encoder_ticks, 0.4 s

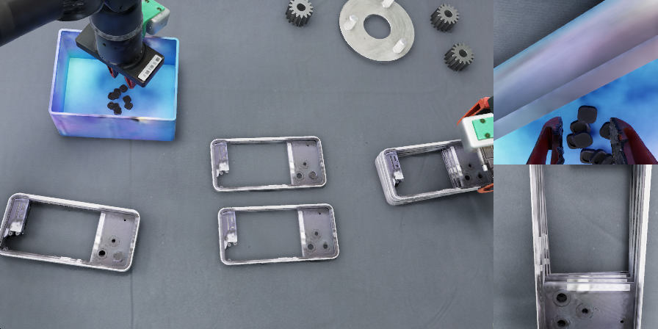R joints 25 125 -59 -11 -73 -28, 368 -263 94, -2 19 -98, 100 6 -1, 93. L joints -24 154 -108 14 77 -12, 527 235 32, 0 1 -100, -59 -81 -1, 23. Camera 163 197 696, 31 -19 -93, -9 -98 17
2329,3468,1371,1921,1216,1733,93,1775,3805,817,2212,2926,1911,23

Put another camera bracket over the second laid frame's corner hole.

2329,3468,1371,1921,1216,1733,94,1794,3820,788,2220,2911,1929,23
